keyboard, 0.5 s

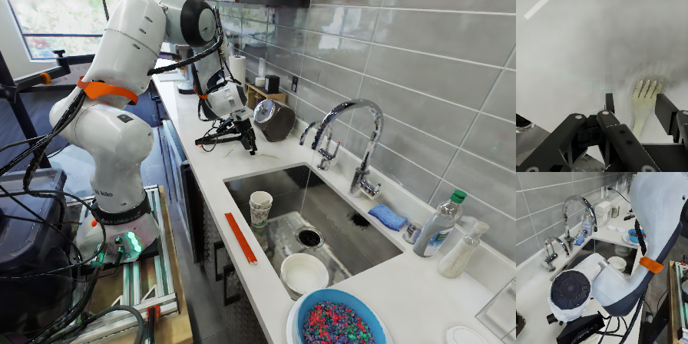R 11 580 1052, 40 91 -11, 22 2 98, 45. Camera 774, 3 55 83, 100 -5 0

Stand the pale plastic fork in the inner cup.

> x1
